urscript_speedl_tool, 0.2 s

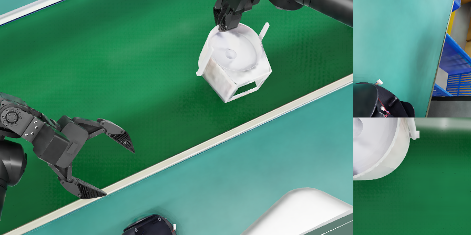R 99 895 449, -17 98 -12, -44 3 90, 4. L -105 865 112, 71 60 -36, -55 16 -82, 92. Camera 1055, 0 97 26, 100 0 0

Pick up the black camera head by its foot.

speedl(in_tool([-0.127, 0.012, 0.112, -0.06, -0.75, -0.62]), a=5) # right
rq_move(255) # right
speedl(in_tool([-0.009, 0.048, 0.046, -0.78, -0.40, 0.44]), a=5) # left
rq_move(0) # left
